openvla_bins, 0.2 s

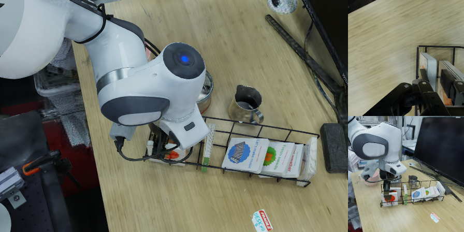R -35 62 930, -16 43 89, 17 -88 45, 26. Camera 957, 0 -46 -89

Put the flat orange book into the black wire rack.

128 128 128 128 128 128 73
